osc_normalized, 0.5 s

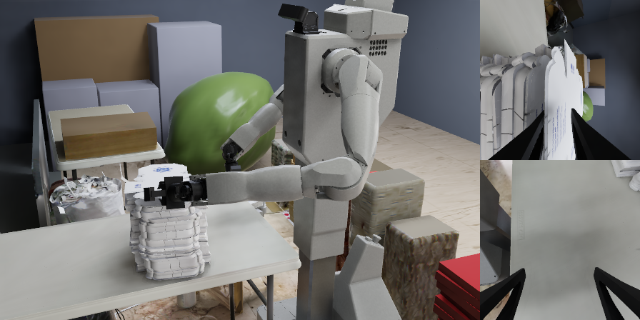R 268 -264 83, 10 70 -71, 99 -16 -2, 84. L 668 125 315, 32 -88 -36, -6 -40 92, 31. Camera 969 1695 1009, -32 -88 -34, -94 35 0

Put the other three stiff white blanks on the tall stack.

[0.000, 0.000, 0.000, 0.000, 0.000, 0.000, -0.86, 0.010, 0.028, 0.012, 0.241, -0.058, -0.006, 0.15]
